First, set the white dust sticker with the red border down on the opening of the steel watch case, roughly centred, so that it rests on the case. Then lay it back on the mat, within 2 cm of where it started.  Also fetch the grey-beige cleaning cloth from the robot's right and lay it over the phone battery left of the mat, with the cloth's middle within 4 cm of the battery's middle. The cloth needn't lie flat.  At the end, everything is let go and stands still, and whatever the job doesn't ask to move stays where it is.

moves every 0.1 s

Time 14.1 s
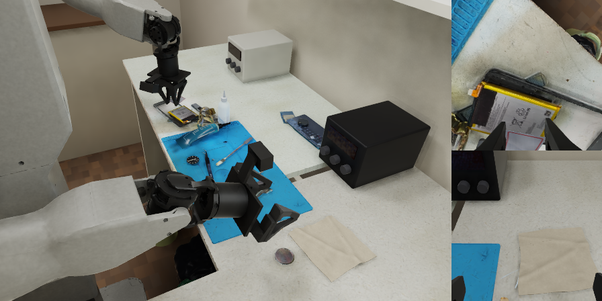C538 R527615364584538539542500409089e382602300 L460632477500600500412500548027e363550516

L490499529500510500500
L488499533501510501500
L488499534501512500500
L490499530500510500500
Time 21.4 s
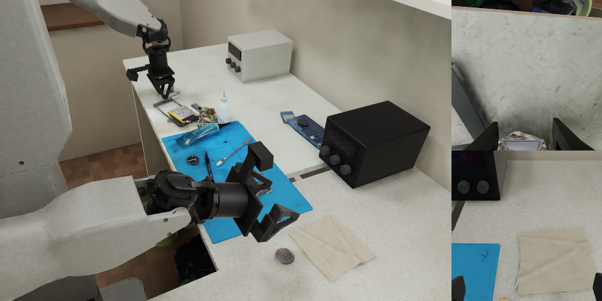C538 R527615364584538539542500409089e382602300 L446646513501600501453499588034e352538519

L502500500499500500484
L501500500500500500491
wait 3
L500500499500500500506
hold
L500496500
L500493500
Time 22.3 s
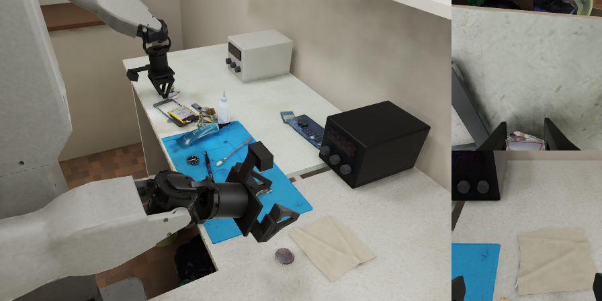C538 R527615364584538539542500409089e382602300 L447646513501600501453500588026e352538519

L500490501
L500489501
L500492503
L500496504
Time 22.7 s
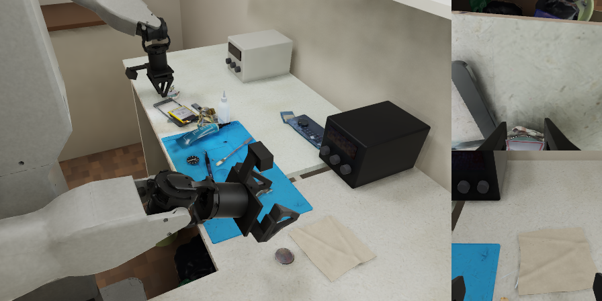C538 R527615364584538539542500409089e382602300 L446644511500600500453500588026e351537519

L500498502
L500498502
L500498502
L500498502
L500498502
L500498502
hold
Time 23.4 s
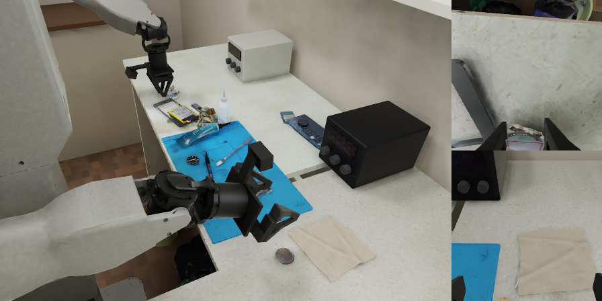C538 R527615364584538539542500409089e382602300 L446644512500600500453500588026e351537519

hold
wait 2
L500488500
L500477499
L502472497
